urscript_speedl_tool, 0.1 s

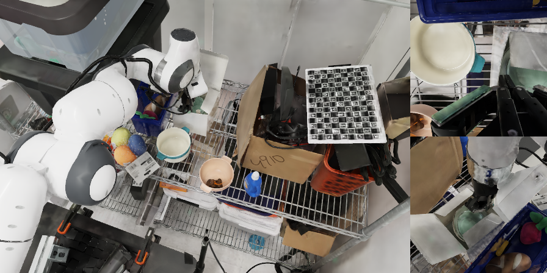R -52 913 700, 0 100 0, 30 0 95, 4. Camera 1038, 1 84 54, 100 -1 0

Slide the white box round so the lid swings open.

speedl(in_tool([-0.001, -0.002, -0.003, 0.00, 0.01, 0.05]), a=5)
rq_move(255)
